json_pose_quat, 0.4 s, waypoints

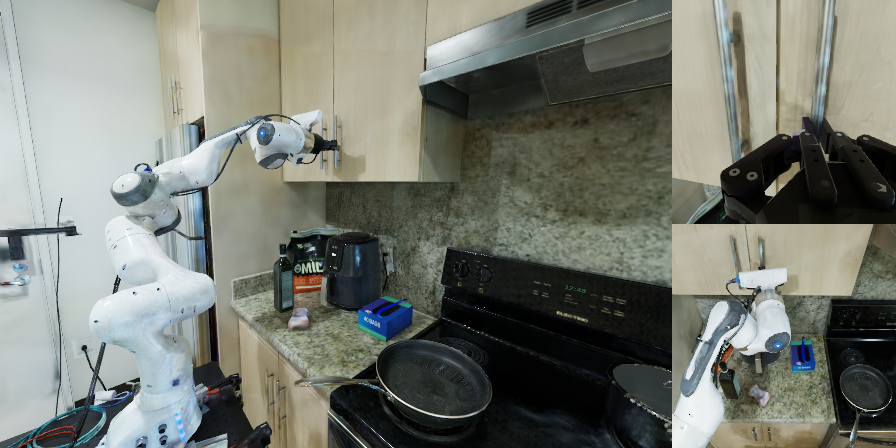R 633 124 718, 97 23 0, 23 -97 1, 13. Camera -55 -735 576, 62 77 -15, 78 -63 1
{"arm": {"position": [0.633, 0.124, 0.718], "rotation": [0.076, -0.703, -0.086, -0.702], "gripper": 0.013}}

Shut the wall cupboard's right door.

{"arm": {"position": [0.631, 0.123, 0.717], "gripper": 0.044}}
